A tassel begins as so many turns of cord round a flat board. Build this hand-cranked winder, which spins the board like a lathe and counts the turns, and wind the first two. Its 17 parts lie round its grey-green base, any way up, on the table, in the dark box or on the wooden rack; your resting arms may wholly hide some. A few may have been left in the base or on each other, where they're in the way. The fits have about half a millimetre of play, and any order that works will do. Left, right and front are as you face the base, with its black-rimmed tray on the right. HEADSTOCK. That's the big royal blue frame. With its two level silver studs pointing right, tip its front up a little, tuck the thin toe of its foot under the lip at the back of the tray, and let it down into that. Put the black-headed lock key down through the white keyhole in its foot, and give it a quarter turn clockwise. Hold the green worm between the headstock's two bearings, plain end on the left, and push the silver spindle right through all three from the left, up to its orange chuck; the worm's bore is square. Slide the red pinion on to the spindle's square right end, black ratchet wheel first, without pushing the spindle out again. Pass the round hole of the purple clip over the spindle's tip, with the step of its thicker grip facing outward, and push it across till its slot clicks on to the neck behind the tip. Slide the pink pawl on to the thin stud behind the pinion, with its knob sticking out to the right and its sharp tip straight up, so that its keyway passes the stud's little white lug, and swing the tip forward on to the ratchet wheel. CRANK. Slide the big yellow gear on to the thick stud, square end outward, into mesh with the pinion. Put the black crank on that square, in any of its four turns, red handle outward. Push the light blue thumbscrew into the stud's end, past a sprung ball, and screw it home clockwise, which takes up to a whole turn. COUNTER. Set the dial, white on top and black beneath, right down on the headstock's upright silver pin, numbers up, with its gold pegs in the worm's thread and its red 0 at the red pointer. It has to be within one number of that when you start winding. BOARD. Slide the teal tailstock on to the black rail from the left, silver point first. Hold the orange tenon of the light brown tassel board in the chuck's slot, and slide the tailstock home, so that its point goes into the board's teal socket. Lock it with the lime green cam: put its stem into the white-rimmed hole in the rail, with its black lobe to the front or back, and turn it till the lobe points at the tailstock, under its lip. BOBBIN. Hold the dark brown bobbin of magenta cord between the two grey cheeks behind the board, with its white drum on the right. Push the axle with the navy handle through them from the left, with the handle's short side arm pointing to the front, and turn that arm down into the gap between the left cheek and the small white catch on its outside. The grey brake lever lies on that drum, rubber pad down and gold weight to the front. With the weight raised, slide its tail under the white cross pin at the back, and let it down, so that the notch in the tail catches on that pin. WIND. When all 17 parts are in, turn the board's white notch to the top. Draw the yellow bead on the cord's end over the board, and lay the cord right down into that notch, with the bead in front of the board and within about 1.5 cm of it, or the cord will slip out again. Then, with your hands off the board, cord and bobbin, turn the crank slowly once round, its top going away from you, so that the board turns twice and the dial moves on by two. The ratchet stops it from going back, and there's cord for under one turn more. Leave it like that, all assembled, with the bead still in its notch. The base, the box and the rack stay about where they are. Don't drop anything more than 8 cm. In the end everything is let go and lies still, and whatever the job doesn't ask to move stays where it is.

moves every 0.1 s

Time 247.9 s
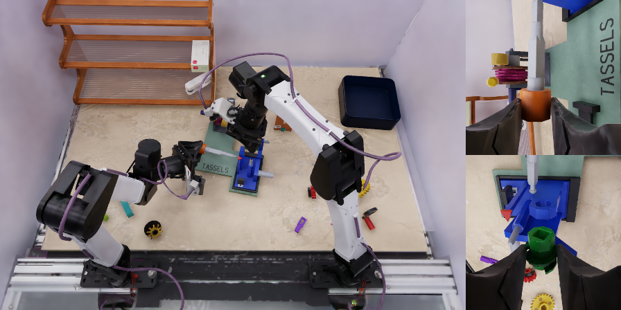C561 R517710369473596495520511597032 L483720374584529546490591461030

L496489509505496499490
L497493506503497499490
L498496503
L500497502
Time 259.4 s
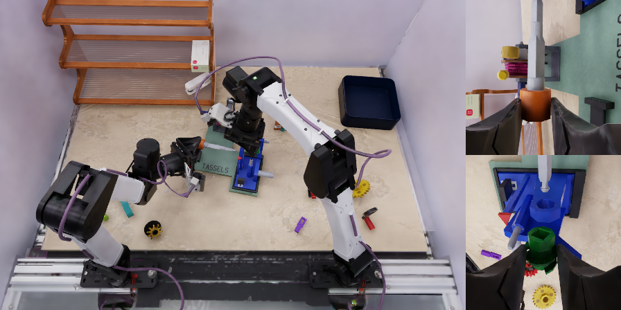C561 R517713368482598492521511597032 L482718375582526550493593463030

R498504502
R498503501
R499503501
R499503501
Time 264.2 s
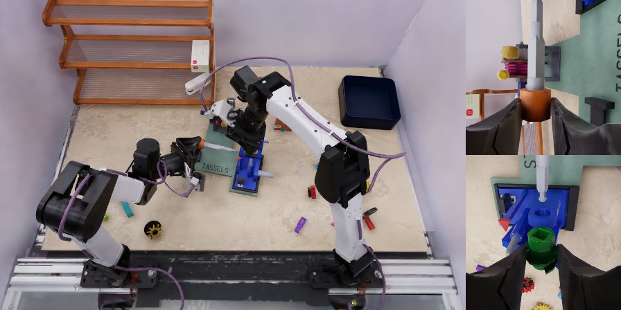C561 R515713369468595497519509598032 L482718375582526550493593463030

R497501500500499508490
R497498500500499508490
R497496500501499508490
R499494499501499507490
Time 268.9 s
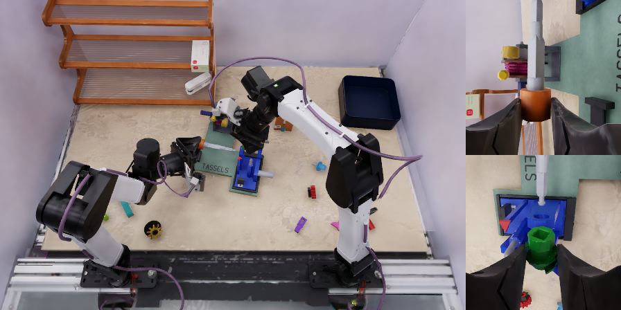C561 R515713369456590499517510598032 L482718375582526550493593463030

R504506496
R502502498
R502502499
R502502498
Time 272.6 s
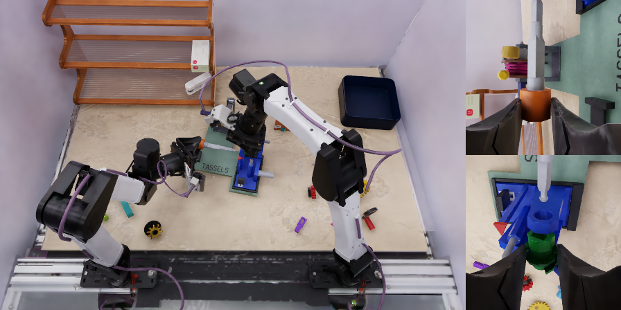C561 R517716368472596494517511598032 L482718375582526550493593463030

R499499501
R499499501
hold
R499499501
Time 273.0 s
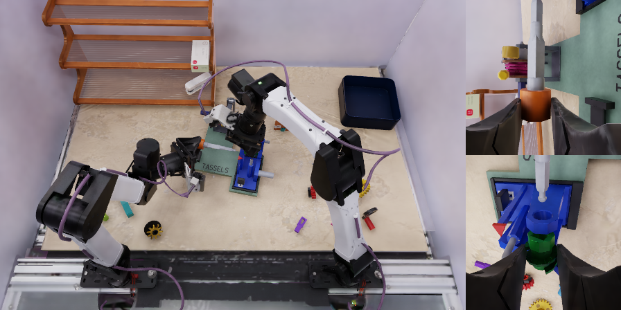C561 R517716368474596494518511598032 L482718375582526550493593463030

R499499501
R499499501
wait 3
R498502502
R497505503501500501490
R497505503
R497507503
R498510502
R499513500
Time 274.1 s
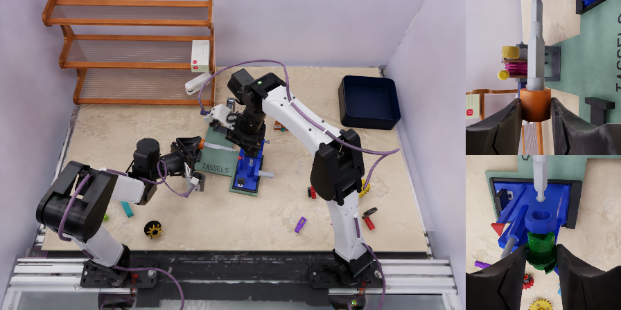C561 R517716369475597495519511598032 L482718376582526550493593463030

R500515499
R500513499
R500508499
R499504499
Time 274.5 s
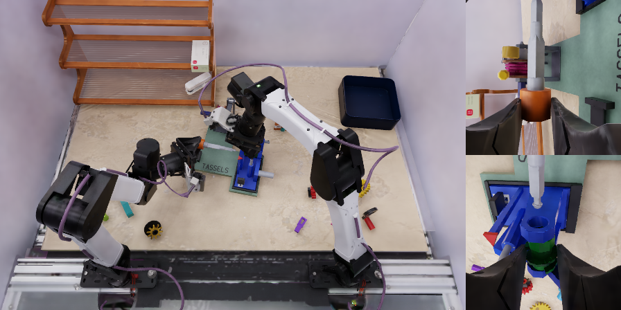C561 R517719369475597495519510598032 L482718376582526550493593463030

R500503498
R500502498
R500502498
hold
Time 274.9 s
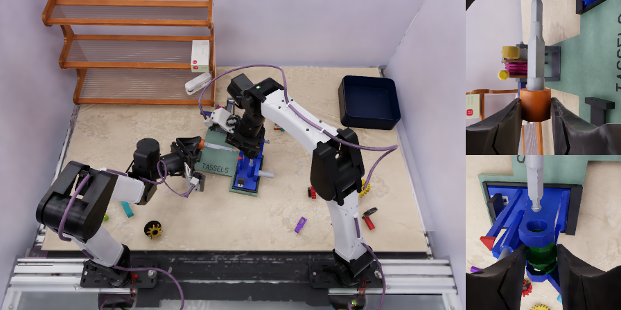C561 R517721369475597495519510598032 L482718376582526550493593463030

R499498499
R499496499
R499495499
R499494499
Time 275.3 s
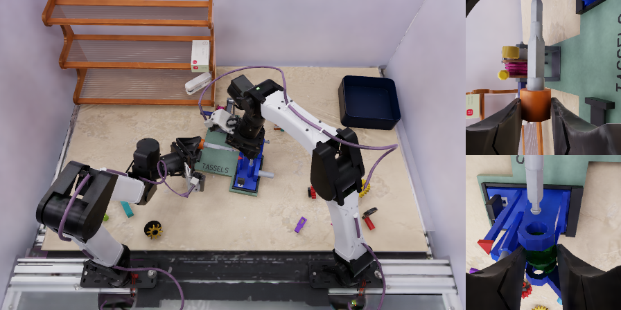C561 R517721369475597495519510598032 L482718376582526550493593463030

R500494499
R499495499
R500496499
hold
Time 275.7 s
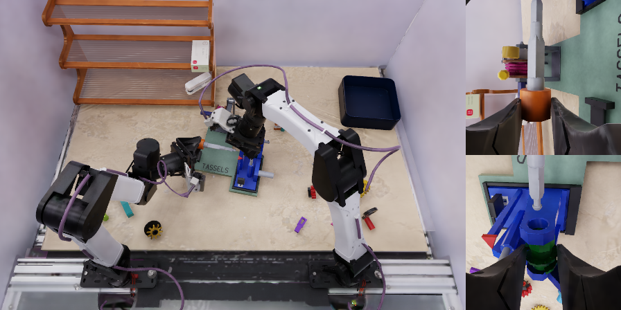C561 R517720369474596496519509598032 L482718376582526550493593463030

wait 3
R500501498498500500490
R500501497
R500501497
R500501498
R500501498
R500501498
R500501498
R500501498
hold
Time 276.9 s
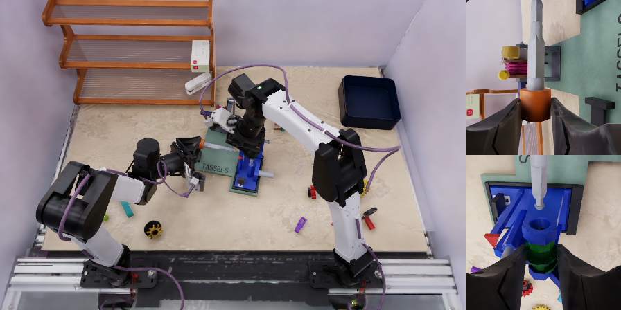C561 R517720368474596495519510598032 L482718376582526550493593463030

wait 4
L503500500
L506499501500499500490
L509499500
L510499500
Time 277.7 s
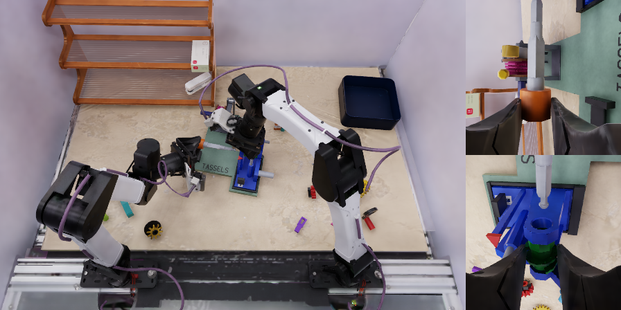C561 R517720368473596495519511598032 L482718376582527551493593463030

L513499499
L514498499
L513499500
L513499501500498499490
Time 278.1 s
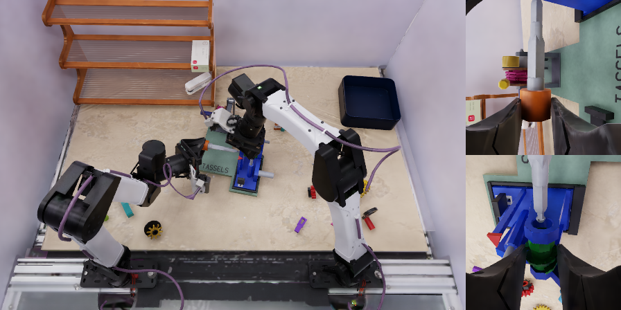C561 R516719368473596494519511598032 L485718374582527550492593464030

L513499501
L514499501
L514500501
L514501502
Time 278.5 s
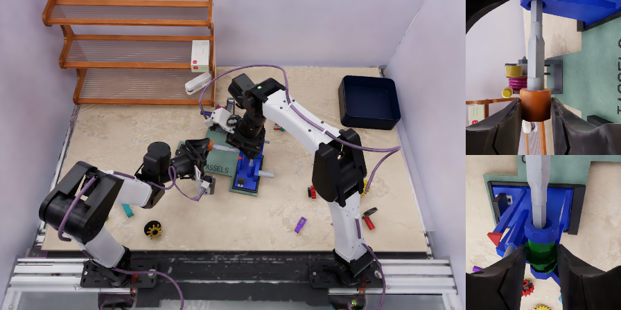C561 R516719368473596494519511598032 L489717373582526551492594466030

L513502502
L512502502
L510503502499498498490
L511502501
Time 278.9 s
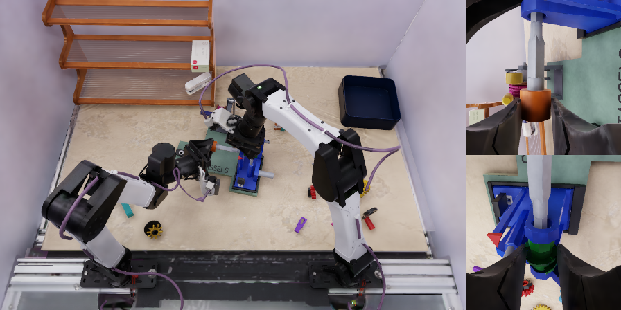C561 R516719368473596494519511598032 L491717373582526551492594466030

L511502501499499498490
L512501499
L510500500
L507500502
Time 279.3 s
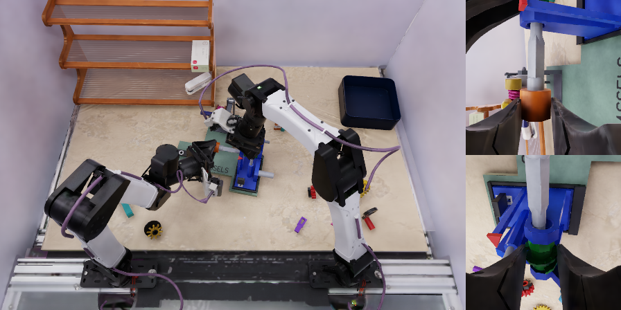C561 R517720368474596494519511598032 L493717372582526551492594466030

L505501503
L504501503
L504502502
L504502502
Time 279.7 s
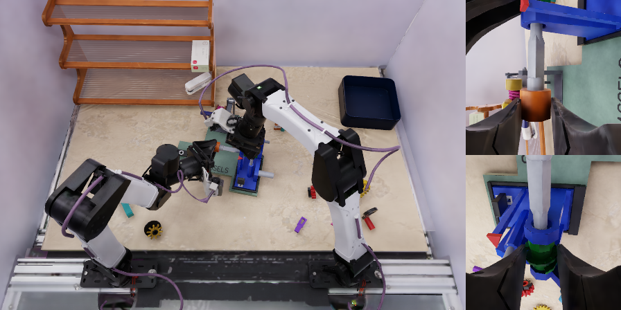C561 R517720368474596494519511598032 L494718373582526552492594465030

L504501502
L503500501
L502499501
hold
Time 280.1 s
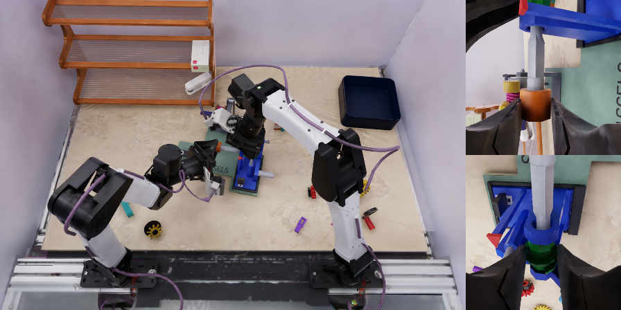C561 R517720368474596494519511598032 L494718373582526551493593464030

hold
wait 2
L502499500
L505499500
L508499499
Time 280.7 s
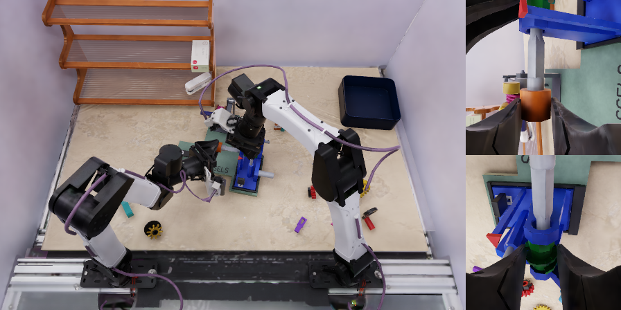C561 R517720368474596494519511598032 L495718373582526551493593464030

L509499499
L509499499
L510498498
L510498498
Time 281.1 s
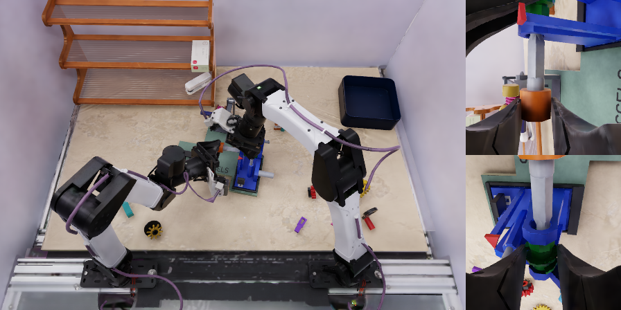C561 R517720368474596495519510598032 L496718373580526553494593464030

L512498497501503500490
L515497495501504500490
L516497494501505499490
L516496493501506499490
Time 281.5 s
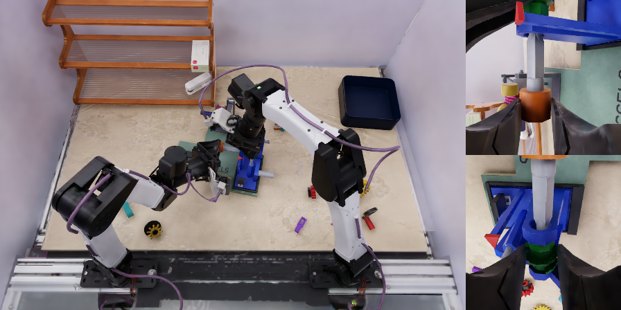C561 R517720368474596495519510598032 L497719373579527555493593464030

L516496493500506499490
L515496493500506499490
L513496494500506499490
L513496494500506499490
L513496493500506499490
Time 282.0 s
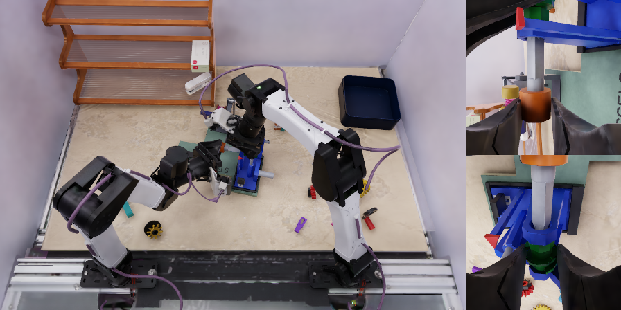C561 R517720368474596495519510598032 L497719373579527555493593464030

L512496494500506499490
L512496494500506499490
L512497494500506499490
L512497493500506499490
L512496493500506499490
L512496493500506499490
L512496494500506499490
L512496494500506499490
L508497495500504500490
L505498496500502501490
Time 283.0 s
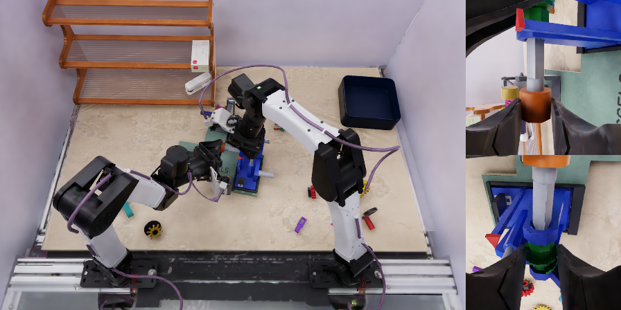C561 R517720368474596495519511598032 L498719373579527555493593464030

L503499496500500501490
L501498497501499502490
L498498498501497503490
L496498497501497503490
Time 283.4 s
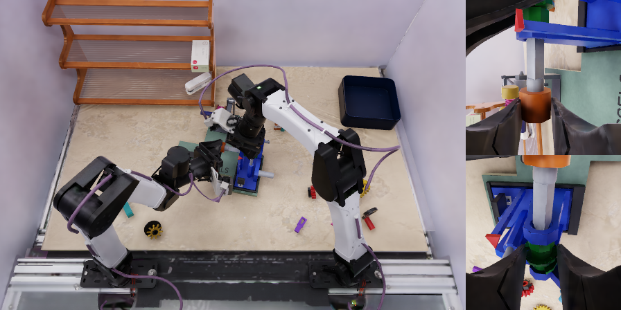C561 R517720368474596494519511598032 L498719374578527556493593464030

L495497497501497503490
L495497497501498503490
L495497498
L495497498
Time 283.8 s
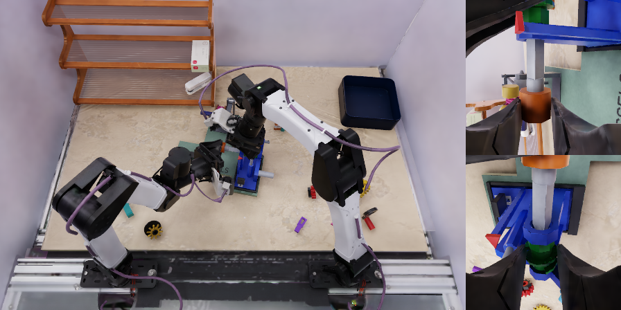C561 R517720368474596494519511598032 L498719373577528558493593464030

L495497498
L495497498
L495497498
L496497498
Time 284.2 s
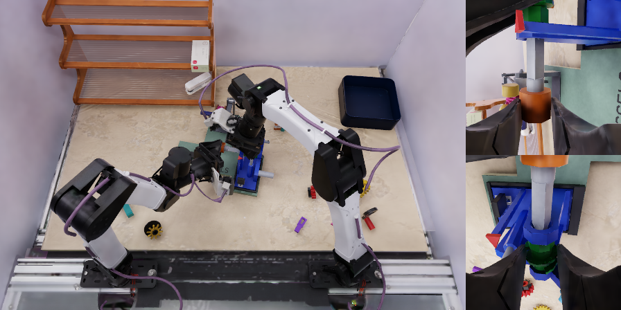C561 R516720368474596494519511598032 L497718373576529558492593464030

L497498498
L498498499
L498499499
L499499499
